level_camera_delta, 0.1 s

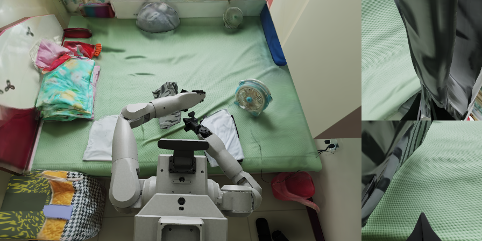R 39 1355 707, -60 40 69, 80 24 55, 0. L 3 1246 836, -60 66 46, -78 -62 -13, 10. Camera 1468, 1 89 46, 100 -1 0

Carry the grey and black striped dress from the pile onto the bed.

R502496502500500500500 L507498502499500503490
